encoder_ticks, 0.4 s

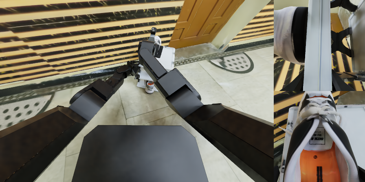R joints -44 -6 37 -64 -4 -52 60, 745 -70 414, 74 -24 -62, -30 -95 0, 98. L joints 41 -3 -40 27 -59 27 37, 731 0 313, 60 -80 1, 0 -1 -100, 32. Torso joints 318. Base. Camera 218 26 776, 51 -1 -86, 0 -100 2
1547,1983,2465,1324,1998,1458,2728,98,2515,2016,1589,2358,1380,2356,2469,32,318,0,0,2048

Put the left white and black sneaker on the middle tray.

1536,1981,2454,1339,1991,1457,2720,45,2515,2016,1589,2358,1380,2356,2469,0,318,0,0,2048
